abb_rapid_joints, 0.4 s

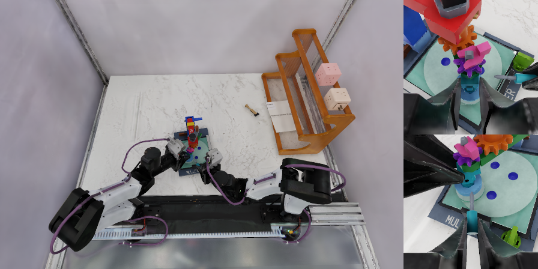R joints 75 93 26 48 37 21, 183 41 76, 77 58 -27, 55 -81 -17, 11. L joints -32 61 10 33 17 7, 234 101 86, 61 -73 -30, -77 -64 0, 20. Camera -167 28 953, 50 0 -87, -1 -100 -1
T_ROB_R: MoveAbsJ [74.7,93.4,26.4,47.6,37.1,20.9], vmax, fine, tool0;
T_ROB_R: g_MoveTo 11.2;
T_ROB_L: MoveAbsJ [-32.5,60.8,10.0,32.5,16.9,6.6], vmax, fine, tool0;
T_ROB_L: g_MoveTo 20.0;

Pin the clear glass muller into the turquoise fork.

T_ROB_R: MoveAbsJ [71.5,96.0,26.8,51.4,29.0,16.3], vmax, fine, tool0;
T_ROB_R: g_MoveTo 0.0;
T_ROB_L: MoveAbsJ [-32.3,60.0,9.8,31.7,17.0,6.8], vmax, fine, tool0;
T_ROB_L: g_MoveTo 0.0;
